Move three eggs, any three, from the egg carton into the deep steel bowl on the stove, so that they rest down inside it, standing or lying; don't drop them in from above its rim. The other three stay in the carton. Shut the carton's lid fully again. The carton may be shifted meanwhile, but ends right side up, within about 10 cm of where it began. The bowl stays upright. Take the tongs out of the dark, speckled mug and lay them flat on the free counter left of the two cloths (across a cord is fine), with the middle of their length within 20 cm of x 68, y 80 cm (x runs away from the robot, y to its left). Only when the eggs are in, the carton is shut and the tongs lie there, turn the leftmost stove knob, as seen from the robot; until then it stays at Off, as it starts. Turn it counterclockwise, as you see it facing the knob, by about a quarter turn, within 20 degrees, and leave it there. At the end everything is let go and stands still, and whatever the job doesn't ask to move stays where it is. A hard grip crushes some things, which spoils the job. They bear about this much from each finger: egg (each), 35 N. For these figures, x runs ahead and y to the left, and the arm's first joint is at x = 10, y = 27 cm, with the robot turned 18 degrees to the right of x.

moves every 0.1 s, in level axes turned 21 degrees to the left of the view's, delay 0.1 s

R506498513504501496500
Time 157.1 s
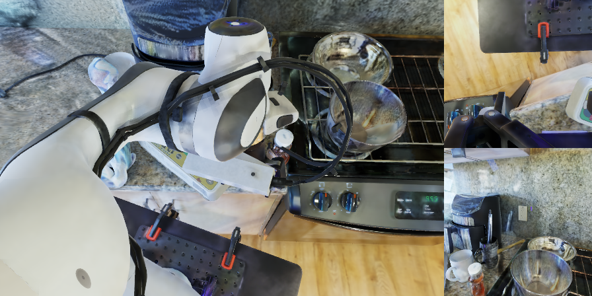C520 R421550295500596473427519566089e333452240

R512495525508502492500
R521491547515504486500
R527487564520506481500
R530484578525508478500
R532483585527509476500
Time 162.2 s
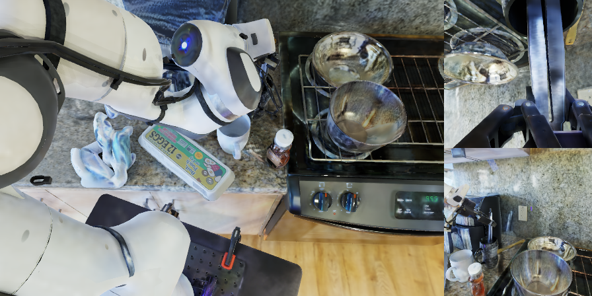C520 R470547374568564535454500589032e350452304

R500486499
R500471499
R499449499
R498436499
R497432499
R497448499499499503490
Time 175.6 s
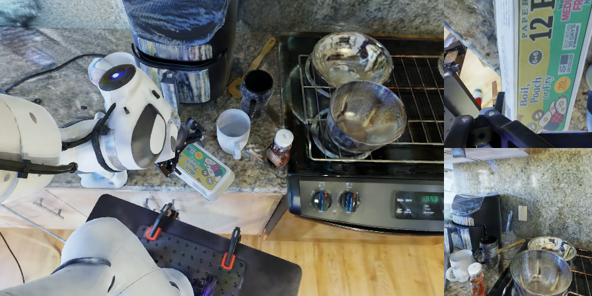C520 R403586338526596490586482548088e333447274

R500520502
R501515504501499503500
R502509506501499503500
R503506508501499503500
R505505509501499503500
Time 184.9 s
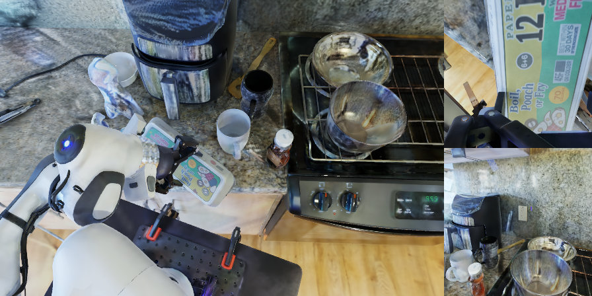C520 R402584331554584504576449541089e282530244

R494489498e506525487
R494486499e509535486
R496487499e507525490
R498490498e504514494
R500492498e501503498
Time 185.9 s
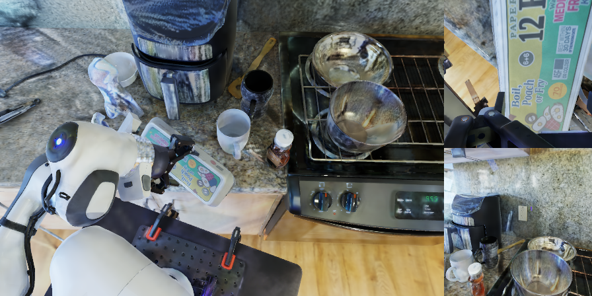C520 R399582331554584504575450542089e285541240

R501497498e498491501
R501498497e498491501
R500499498e498491501
Re498492501
Re498492501
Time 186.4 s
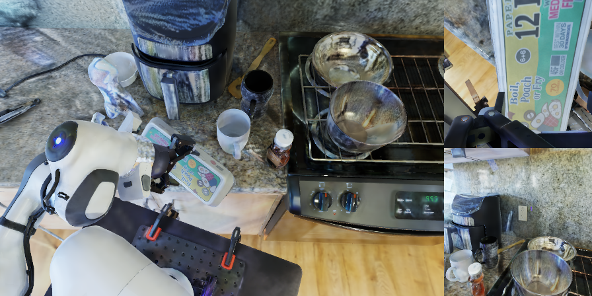C520 R400581331554584504576449541089e285541240

Re498492501
Re498492501
R500497504499498505500
R502494507498496511500
R506488514496491521500e476443593
R511483520494488529500e480411633
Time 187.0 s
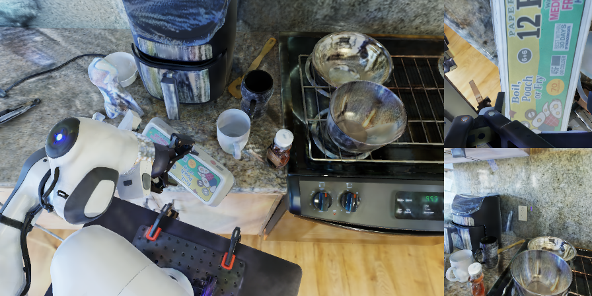C520 R399579331550587504577453543089e284538246

R514484526493486538500
R514488531492486545500
R513493533493478538460e546373639
R512495535495471530460e554389598
R505500534498461520460
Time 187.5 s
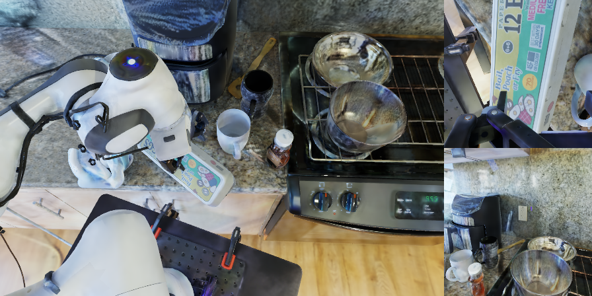C520 R405572336514599499579489560080e284513290

R496503531499455514468
R495505528500452509478
R499506526500451505487
R504508524501451504500
R507511524501451504500
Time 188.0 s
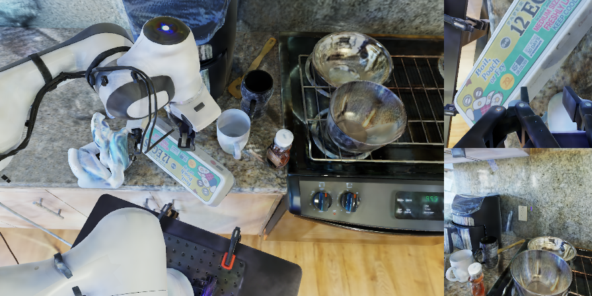C520 R406571344503600499538500592043e294494302

R510512523501451504500e532454510
R511513524501451504500e535453511
R510512524501453504500
R508512525501454505500
R507510522501462505500
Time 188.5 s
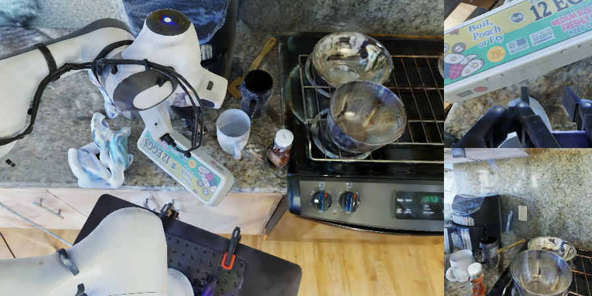C520 R409573350503600498480503598042e299486304

R506509520502469504500
R504517516502480504500
R502526512502488503500
R500536510502493503500
R500542510503496502500
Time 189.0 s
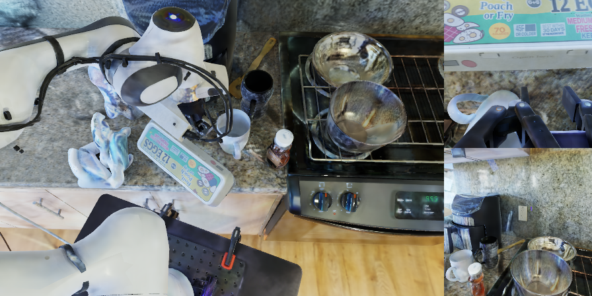C520 R410576352501600497453504588042e304481306

R499540510504497502500
R498536508504498502500e518488510
R494524506504498502500e513486502
R490514504505498503500
R488504505506499503500
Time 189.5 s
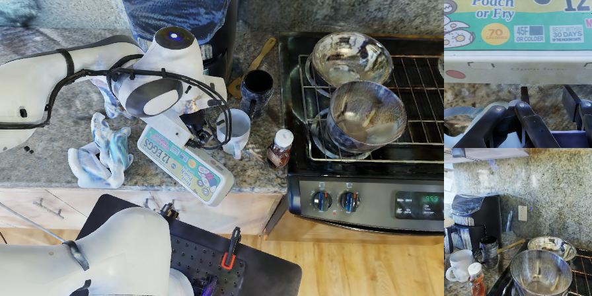C520 R410587352502600494451506587042e306482309

R487499504506499503500
R486495504506499502500
R485493502506499502500
R485493501505499502500
R484493499504500503500
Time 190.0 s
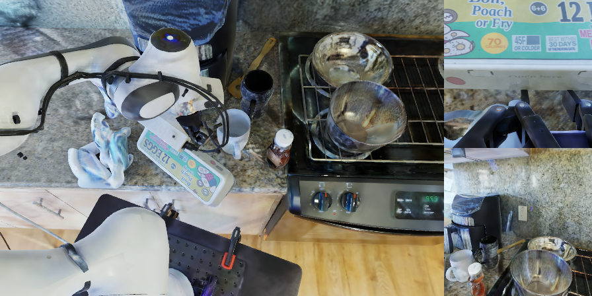C520 R408585352502600497450504587042e304480306

R484493497503500503500
R483494496502500503500
R482494495501500503500
R482495494501501503500
R482495493
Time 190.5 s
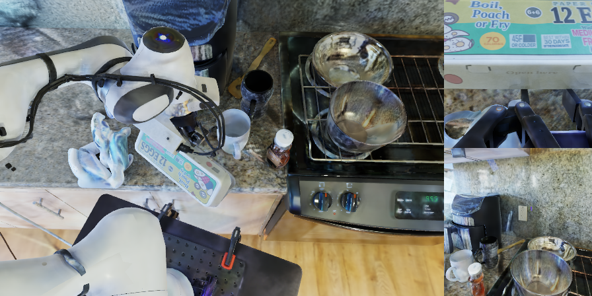C520 R404581351502600499450502586042e301479300

R483495492
R483496491
R483496491
R483497490
R484497490
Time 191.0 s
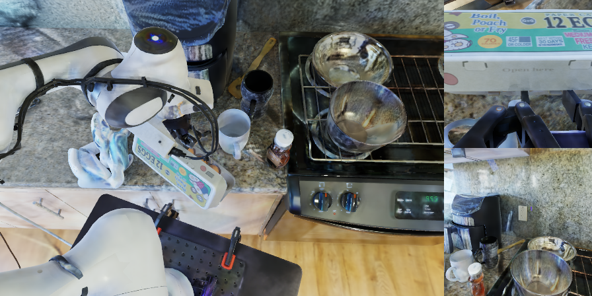C520 R399578349500600500450500587042e298478294

R484498490
R484498490
R484499489
R484499489
R485500489
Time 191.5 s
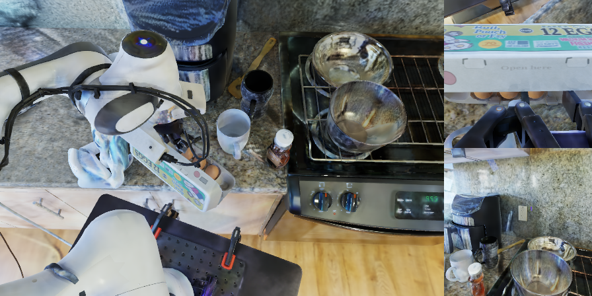C520 R395576346500600500450500587042e295480287

R485500489
R499503497
R512505505
R528515514
R540525523
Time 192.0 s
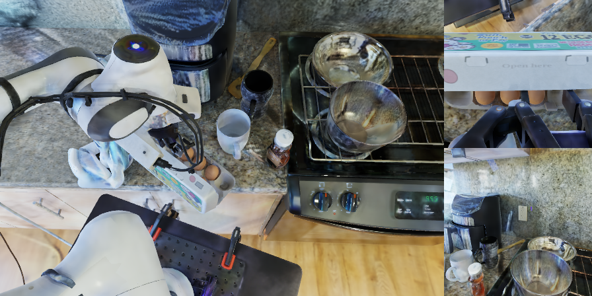C520 R393575344501600500451500587042e293481284

R538531526
R531533528502498504500
R517524525503498504500
R506516522504498504500
R499510519505498503500
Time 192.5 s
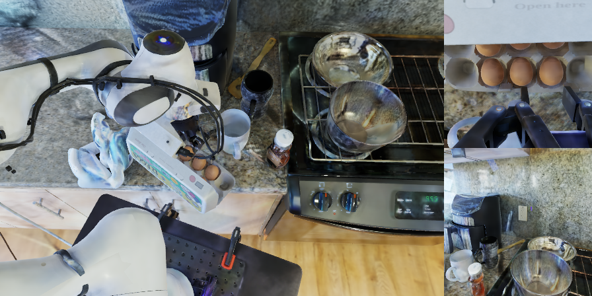C520 R405582347502600495452505588042e301480301

R496508516505497503500
R496508514505498502500
R497508513505498502500
R497507510504499502500
R499504506502499502500
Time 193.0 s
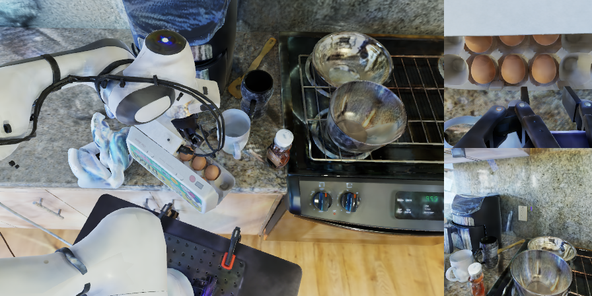C520 R405583350501600497451503587042e303479302

R500502503
R502501502
R502500501
hold
hold
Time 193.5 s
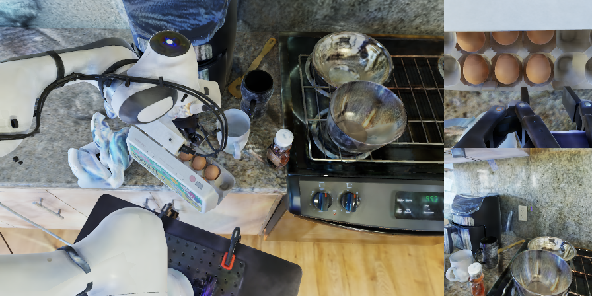C520 R404584352499600500450499587042e305476303

hold
hold
hold
hold
hold
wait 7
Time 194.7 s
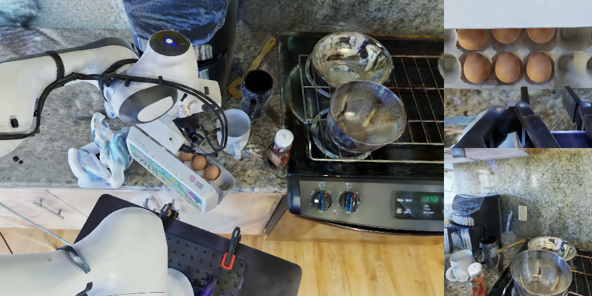C520 R405584352499600500450500587042e305476303

R498500499
R497500499
R498500499
R498500499
R499500498
R499500498
R494507496
R488514494
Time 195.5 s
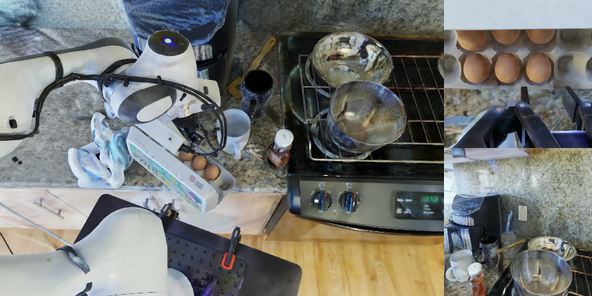C520 R404584352499600499450500586042e305477303

R489521495
R492526497
R499526499
R503525500
R506521502
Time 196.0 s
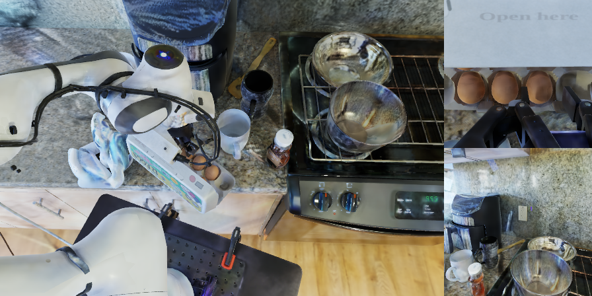C520 R400592350498600498450501587042e304478303

R507516502
R507513503503499499500
R507511505503498499500
R506508505503498499500
R506505505503498499500
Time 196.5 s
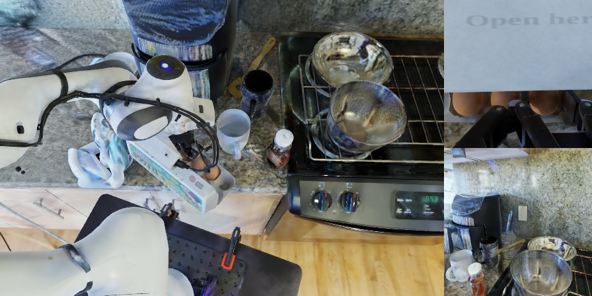C520 R400597349499600497451502587042e304479305

R506502505503498499500
R506502505502498499500
R505502505
R505502505
R504502504
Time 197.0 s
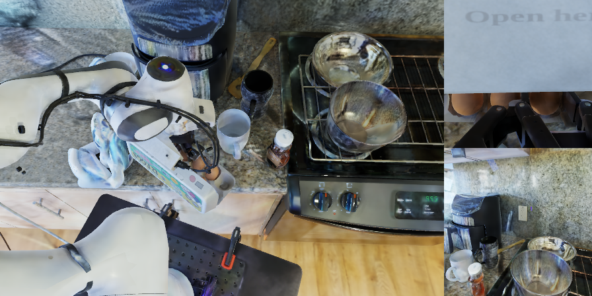C520 R401598350499600498450501587042e304480306

R503502503
R502502502
R500502501
R498502500
R497502500
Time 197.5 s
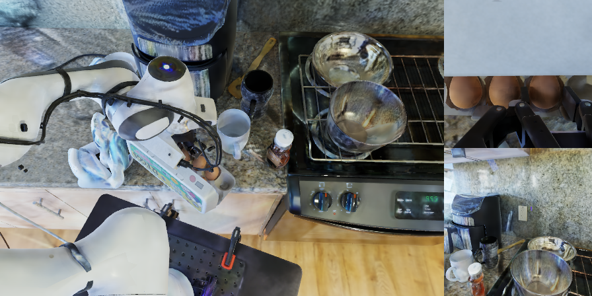C520 R402598351501600499449501586042e305480307

R497502500
R497502499
R497502499500501501476
R497502499501501501476
R495502499500501502479
R494503498500500502485
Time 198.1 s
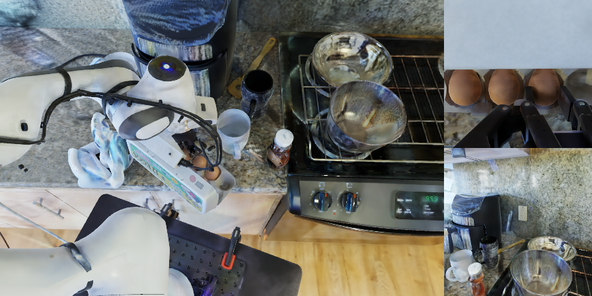C520 R403597351501600500450501586033e305480307

R494503498500500502485
R494503498500500502485
R494503498
R494503498
R494503498
R494503498
R494503498
R494503498
R495501497
R496499497
R498494496
R500490496
R500481495
R501473495
R499458495
R495447495
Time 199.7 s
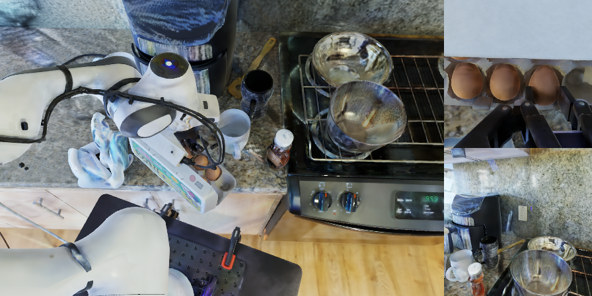C520 R405594351502600501450500586033e305479306

R494428495
R493415494498501502490
R508410489498502501490
R523410485497502500490e505485485
R546427476495502499490e523479505
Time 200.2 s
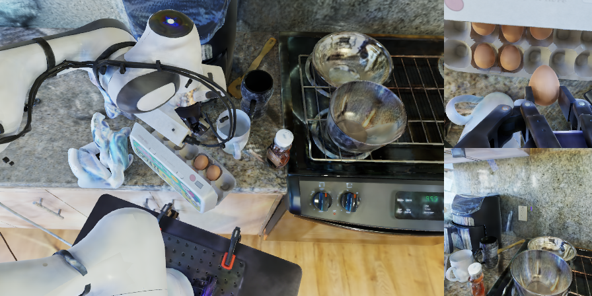C520 R408569351500600502447498585033e305474299

R562443470494502500490
R575463467493502501490
R582475466494501503490
R586481467495500503490e583457521
R588485471496499503490e590456511
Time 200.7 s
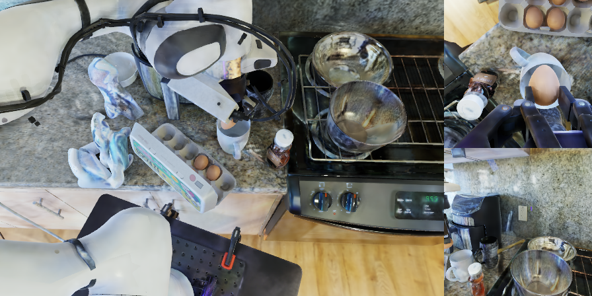C520 R434552340506600496449506586033e318468306

R588487475496498502490
R589488479497498502490
R591489480497498501490
R592490481497498501490
R593490482497498501490e595486486
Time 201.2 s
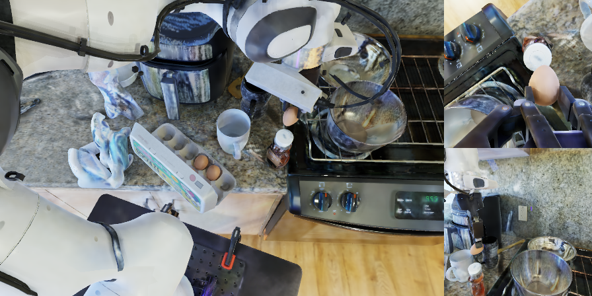C520 R468550329507599490449512585033e349458312

R594490482497498500490e591498491
R593495482497498499490
R592500481496498498490
R577524480495498498490
R564546479494499499490
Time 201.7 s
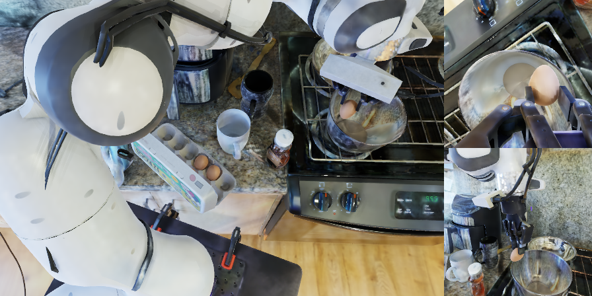C520 R502551322508599491447512584033e380460312

R542564483494500500490e542552536
R528572486493500500490e530554540
R518565489493500499490
R514556492493500498490
R512540494495500498490
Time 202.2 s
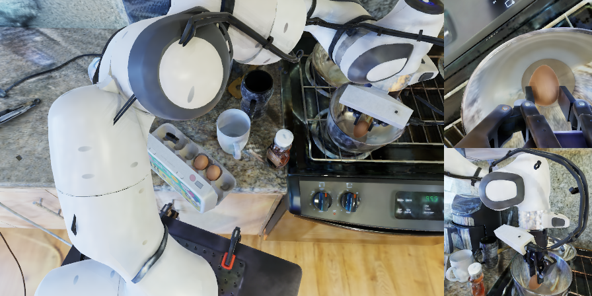C520 R514575316507599489446513583033e395473320

R511528495497500498490e506532521
R510515496e502528519
R510508497
R509503496497500498490
R507500497496500498490
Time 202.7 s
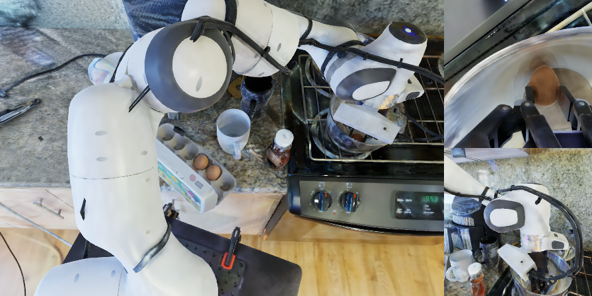C520 R516588315508599488446514583033e399483325

R505498496496500499490e496517513
R503498496497500499490e496515512
R502498496496500500514
R500498497496500500510
R498498498496500500510
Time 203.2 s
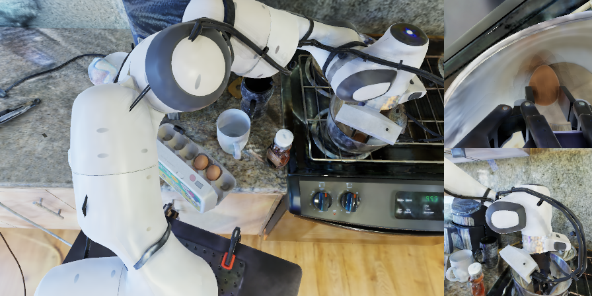C520 R518588314509599489446514583037e399485327

R499496499496500500500
R499493500497500500500
R500493501
R500494501
R500497500
